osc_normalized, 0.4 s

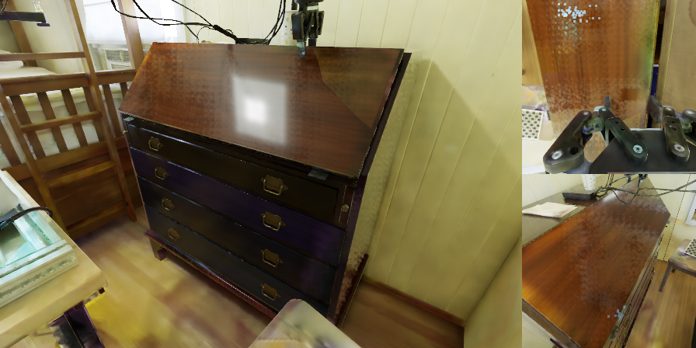R 714 -345 249, 10 1 -99, 99 -1 10, 56. Camera -9 -693 285, 72 50 -47, 57 -82 1

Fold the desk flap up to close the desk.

[0.001, -0.005, 0.004, -0.002, -0.004, 0.002, -0.27]
